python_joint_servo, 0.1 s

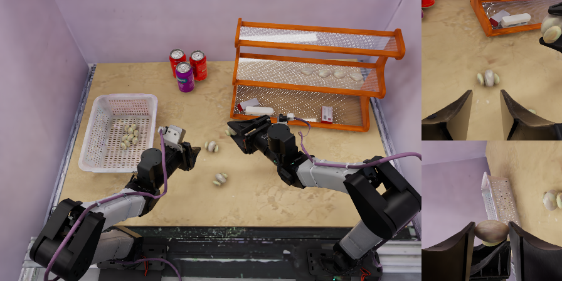R joints 38 94 42 37 3 91, 357 8 159, 79 55 -28, -23 -16 -96, 42. L joints -25 70 16 44 6 -7, 313 137 123, 85 -50 -20, -48 -87 15, 36. Camera -158 29 963, 51 5 -86, 3 -100 -4
right.servo_j([0.655, 1.642, 0.726, 0.645, 0.050, 1.584])
right.gripper.move(0.042)
left.servo_j([-0.429, 1.222, 0.274, 0.760, 0.097, -0.129])
left.gripper.move(0.036)

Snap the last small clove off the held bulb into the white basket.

right.servo_j([0.655, 1.642, 0.726, 0.637, 0.046, 1.577])
right.gripper.move(0.000)
left.servo_j([-0.644, 1.426, 0.348, 1.110, 0.039, -0.215])
